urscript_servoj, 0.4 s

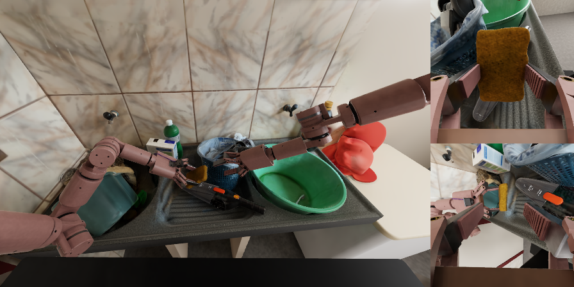R joints 26 74 -39 -91 56 -6 141, 433 -23 289, 18 80 -57, 5 -59 -81, 64. L joints -111 -92 115 -120 -40 86 28, 450 80 217, 14 -75 -64, -99 -9 -11, 61. Torso joints 151. Base. Camera 56 -1 723, 77 0 -63, 0 -100 0
servoj([0.4475, 1.2834, -0.6849, -1.5931, 0.9736, -0.1008, 2.4645]) # right
rq_move(55) # right
servoj([-1.9318, -1.5970, 2.0091, -2.0921, -0.6999, 1.4923, 0.4866]) # left
rq_move(63) # left
set_torso([0.151])
set_base([0.000, 0.000, 0.0000])

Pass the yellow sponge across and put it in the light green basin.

servoj([0.4430, 1.2834, -0.6841, -1.5933, 0.9853, -0.1001, 2.4583]) # right
rq_move(50) # right
servoj([-1.9295, -1.5971, 2.0091, -2.0917, -0.7003, 1.4913, 0.4892]) # left
rq_move(81) # left
set_torso([0.147])
set_base([0.000, 0.000, 0.0003])
